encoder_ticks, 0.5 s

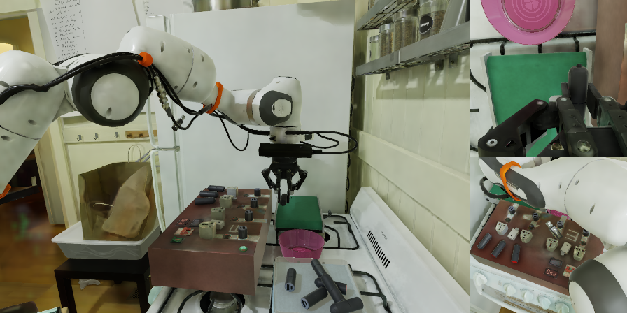R joints -1 40 18 -72 -11 109 -36, 716 151 125, -2 1 -100, -79 62 2, 21. Camera 278 -530 420, 38 90 -20, 92 -39 -4
2042,2498,2249,1226,1921,3290,1643,21

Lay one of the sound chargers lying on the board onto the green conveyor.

2050,2570,2245,1274,1899,3321,1603,1
